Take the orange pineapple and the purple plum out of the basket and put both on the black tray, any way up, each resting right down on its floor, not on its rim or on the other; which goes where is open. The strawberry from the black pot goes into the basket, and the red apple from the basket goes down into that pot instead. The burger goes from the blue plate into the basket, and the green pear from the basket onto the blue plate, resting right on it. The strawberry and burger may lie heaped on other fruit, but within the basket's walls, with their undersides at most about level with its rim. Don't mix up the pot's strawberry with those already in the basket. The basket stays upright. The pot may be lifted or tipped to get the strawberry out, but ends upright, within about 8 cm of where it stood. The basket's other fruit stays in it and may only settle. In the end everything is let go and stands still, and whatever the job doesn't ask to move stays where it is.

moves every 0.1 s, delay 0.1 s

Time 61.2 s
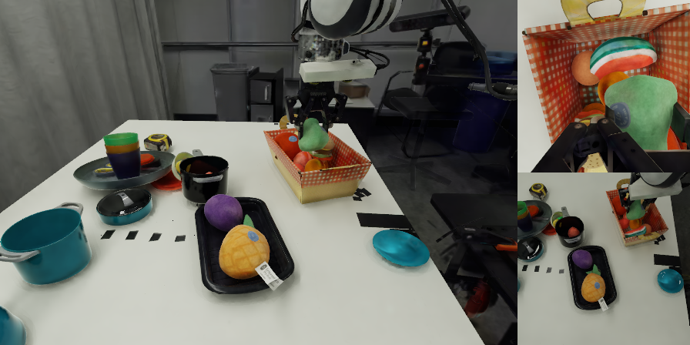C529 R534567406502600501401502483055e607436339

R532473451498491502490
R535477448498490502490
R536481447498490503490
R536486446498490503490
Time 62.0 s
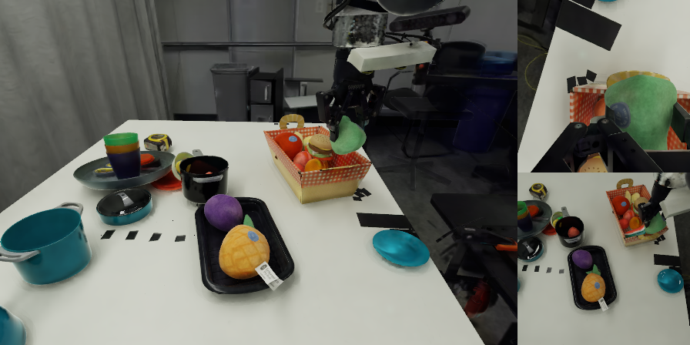C529 R548559384504600500407504465055e627425331

R532500446499490505490
R531504447499490505490
R531506448499490505490
R530511450500489505490
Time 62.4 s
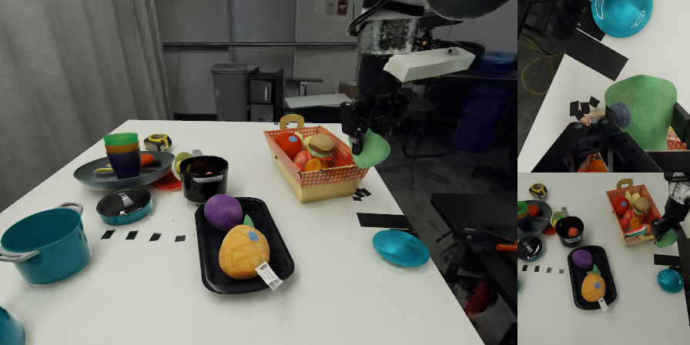C529 R555561371504600500410504456055e636423329

R529515452500489505490
R526520455499490504490
R524525458499490504490
R520530464499489504490
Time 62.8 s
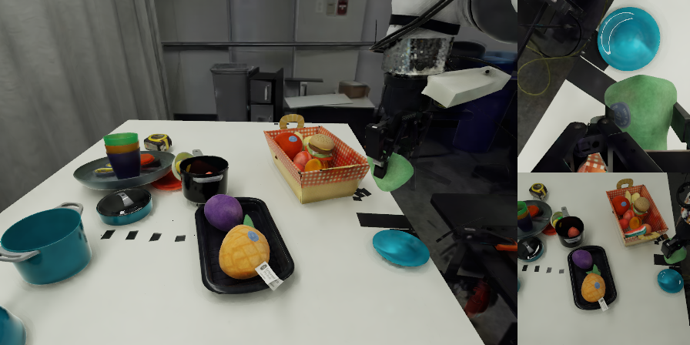C529 R562567360504600500415503447055e640422328

R517535469499488504490
R513539476499489503490
R510541483499491502490
R507538488499493502490
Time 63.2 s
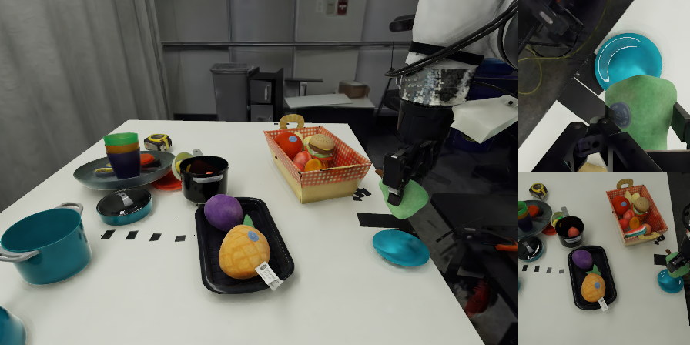C529 R566575352502600500420501440055e636423327

R505533492500495502490
R505527494500497502490
R504521495
R503516495
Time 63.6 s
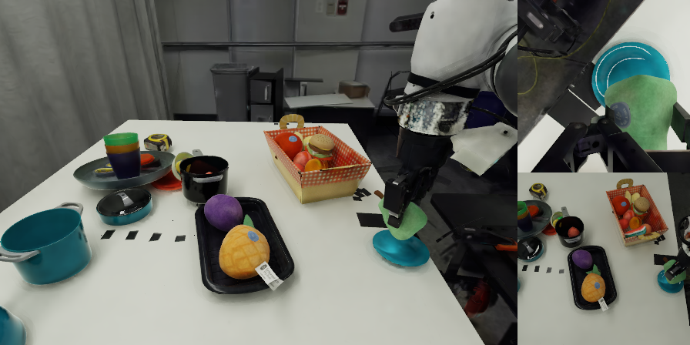C529 R567585351502600500423502437055e625425327

R502511497
R502510498
R503509499
R505510499
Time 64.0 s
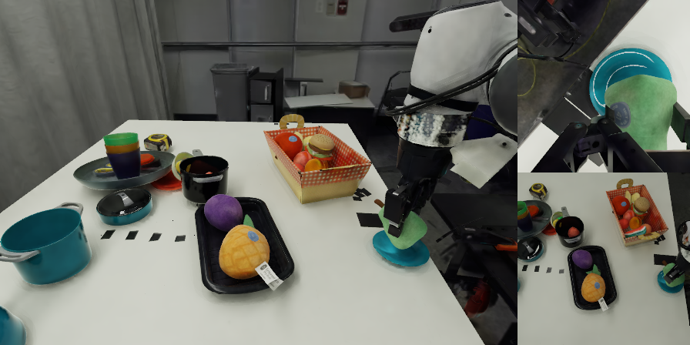C529 R567588350502600500423501436055e620427327

R506509500
R506507501
R505504502
R504502503
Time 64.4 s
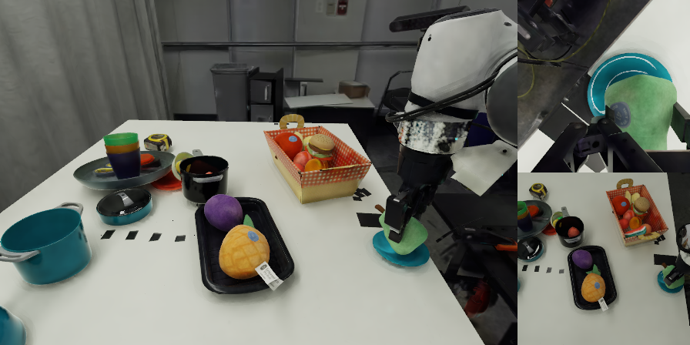C529 R568591349502600500423501436055e618428326

R503501503
R503500503
R504501502
R505501501
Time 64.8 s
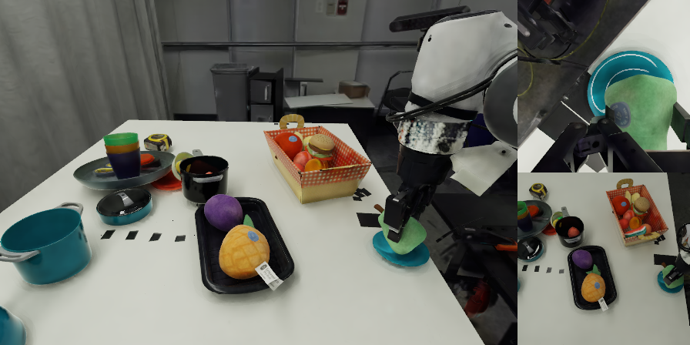C529 R567591349500600500423500436055e617428327

R506501499
R505500498
R503499498
R501499499
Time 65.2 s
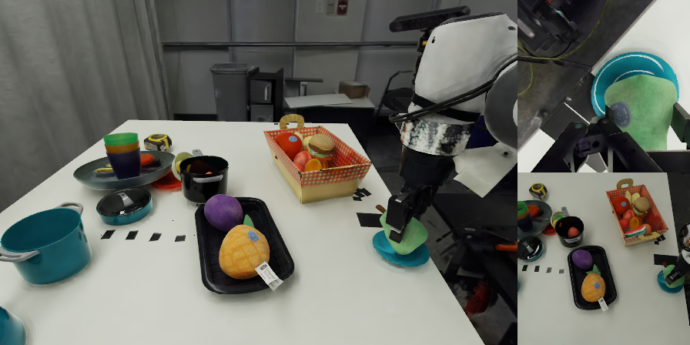C529 R569591350500600500423500436055e617428327

R500498499
R499498499
R499498499
R499498499
R499498499
R499498499
R499498499
R499498499
R499498499
R499498499500500500522
R499498499500500500522
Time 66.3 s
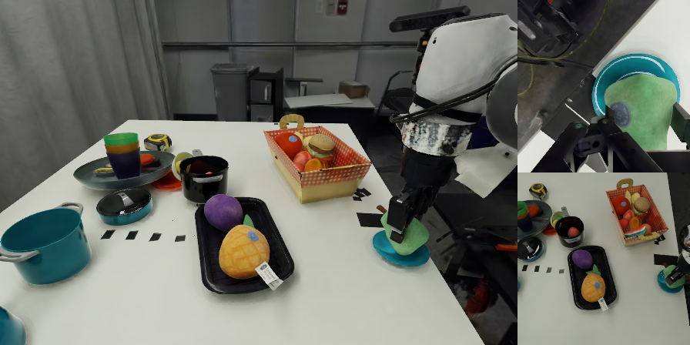C529 R569591350500600500423500436055e617428327

R500498499500500500522
R500498499500500500514
hold
hold
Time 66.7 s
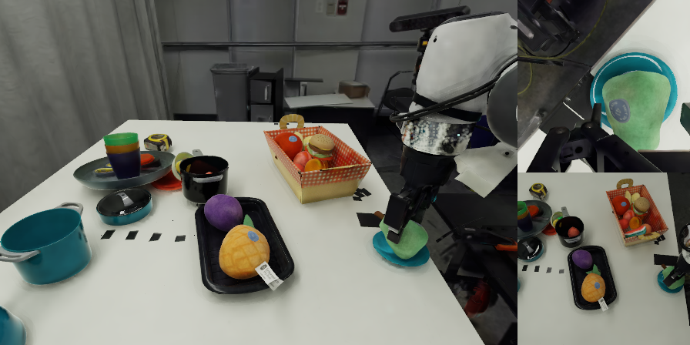C529 R568591349499600500424500435076e618428327

R502500500
R503501500
R502501500
R502501499
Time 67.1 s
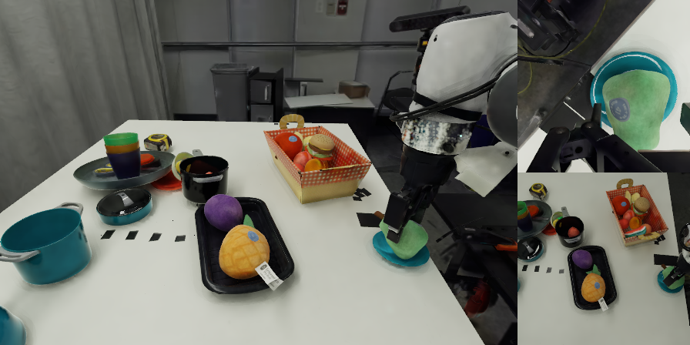C529 R568591350499600500424500436076e618428327

R501500500
hold
R503489499
R505478498
R498465500
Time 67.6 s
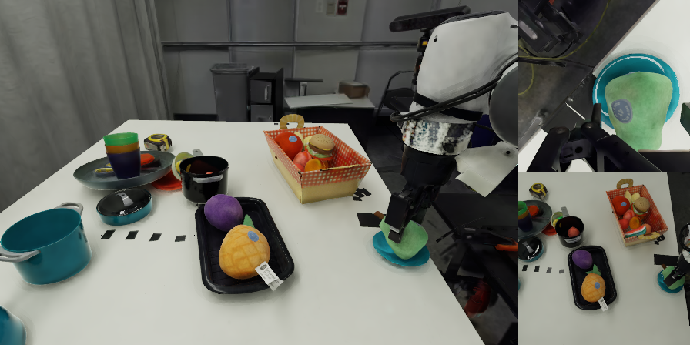C529 R569590350501600501424501436076e619427327

R490456502
R478457507498500502474
R468461513499500502474
R460469519500500501476
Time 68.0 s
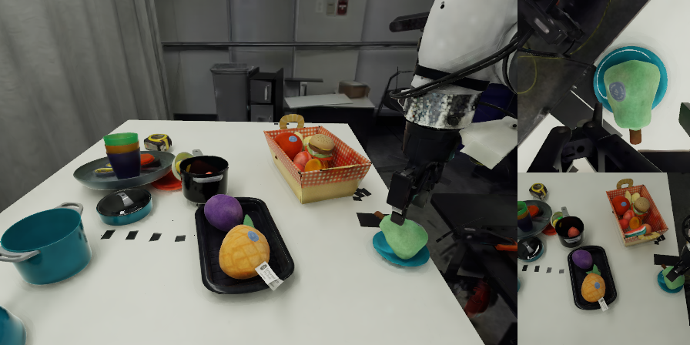C529 R567580350500600500423500436066e631424327

R455477524501499500492
R452485527
R450490528
R449496529
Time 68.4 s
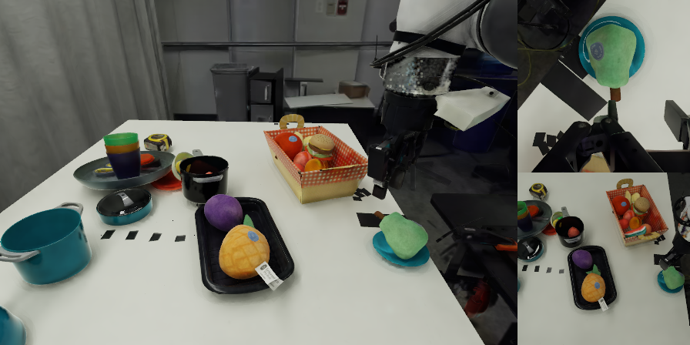C529 R557570355498600499423498437050e635423328

R447501529
R446505530
R445507530
R444508530
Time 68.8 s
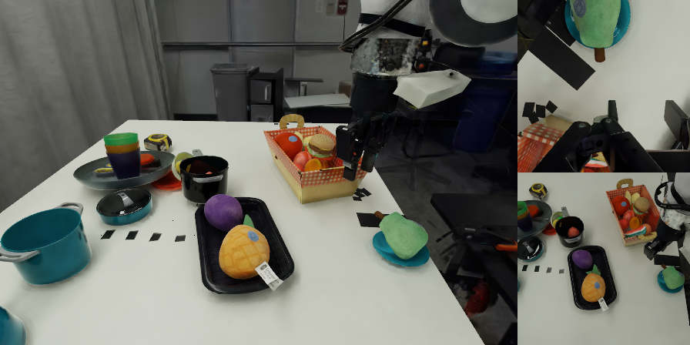C529 R545566361498600500423499437050e629424328

R443509530
R443510529
R443511528
R443512527
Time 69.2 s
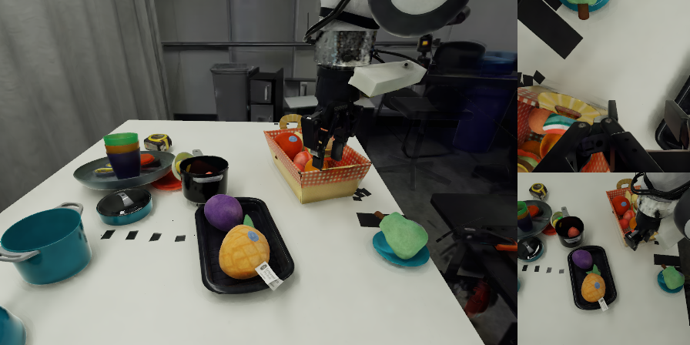C529 R532564368499600501422500437050e619428328

R442514526
R441515525
R441516525
R440517524498498499500
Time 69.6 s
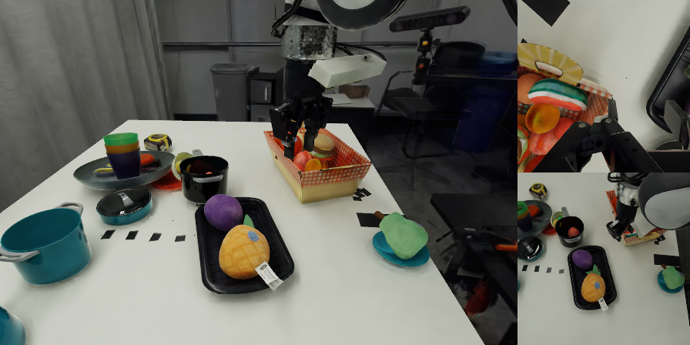C529 R520562376499600502422501437050e609433329

R440518524498498499500
R440520523497498500500
R439521522497497500500
R439522522497497500500
